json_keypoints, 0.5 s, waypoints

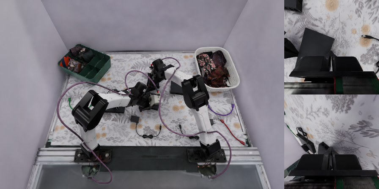R 415 12 14, 11 57 -81, 6 -82 -57, 0. L 279 -7 19, 9 -66 -74, -100 -6 -7, 0. Camera -188 19 950, 52 2 -85, 0 -100 -2
{"right": {"points": [401.6, -56.6, 111.5, 414.6, 20.1, 19.6, 415.8, 3.7, 8.2]}, "left": {"points": [267.2, 72.1, 107.9, 268.6, -7.9, 17.9, 288.5, -6.8, 19.4]}}

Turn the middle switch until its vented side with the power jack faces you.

{"right": {"points": [393.4, -28.2, 110.4, 397.3, 47.4, 16.7, 397.9, 30.8, 5.5]}, "left": {"points": [265.0, 54.9, 111.0, 273.8, -21.4, 18.2, 293.6, -18.9, 20.2]}}
